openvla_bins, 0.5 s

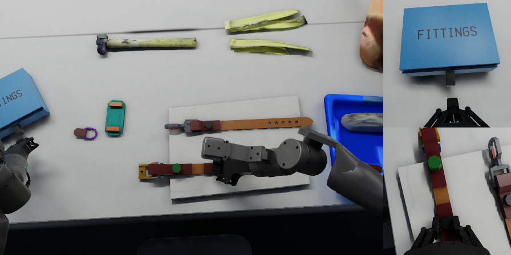R 63 100 811, -56 17 81, 13 -95 28, 24. L -432 37 827, -33 -32 89, 86 -49 14, 0. Camera 850, 0 -28 -96

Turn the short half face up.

128 126 123 128 128 128 82 128 128 128 128 128 128 0
